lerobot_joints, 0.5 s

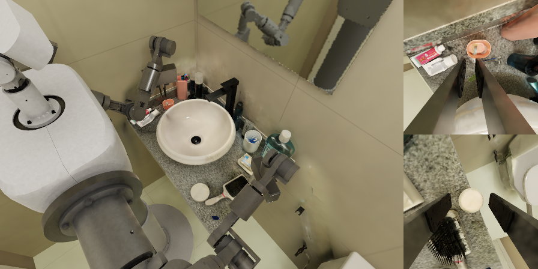R joints 131 -92 -95 -76 -2 110 26, 511 -276 31, 13 -5 -99, -38 -92 0, 60. L joints 43 103 67 88 -145 123 -43, 448 420 129, 2 6 -100, 95 -31 0, 14. Camera 71 -413 955, 37 47 -80, 79 -61 0
{"right_j1.pos": 131.3, "right_j2.pos": -92.0, "right_j3.pos": -94.5, "right_j4.pos": -75.6, "right_j5.pos": -2.2, "right_j6.pos": 109.9, "right_j7.pos": 26.3, "right_grip.pos": 64, "left_j1.pos": 43.1, "left_j2.pos": 103.0, "left_j3.pos": 66.9, "left_j4.pos": 88.0, "left_j5.pos": -144.9, "left_j6.pos": 123.3, "left_j7.pos": -42.6, "left_grip.pos": 15}

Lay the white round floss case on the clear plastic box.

{"right_j1.pos": 130.3, "right_j2.pos": -92.0, "right_j3.pos": -94.8, "right_j4.pos": -74.3, "right_j5.pos": -2.2, "right_j6.pos": 107.4, "right_j7.pos": 26.6, "right_grip.pos": 47, "left_j1.pos": 43.4, "left_j2.pos": 102.9, "left_j3.pos": 66.8, "left_j4.pos": 87.9, "left_j5.pos": -145.0, "left_j6.pos": 123.2, "left_j7.pos": -42.4, "left_grip.pos": 14}
